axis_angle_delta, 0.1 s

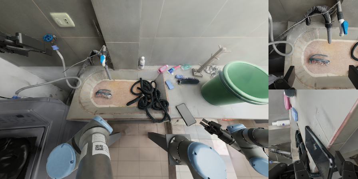R 164 -540 40, 70 60 -40, -35 -20 -92, 49. L 375 357 517, 46 -2 -89, 1 -100 3, 87. Camera 120 -1 750, 41 0 -91, 0 -100 0

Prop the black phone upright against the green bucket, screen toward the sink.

right position: -0.6 0.1 -0.6; rotation: 0.51 -0.83 0.21 6.4; gripper: 5.0
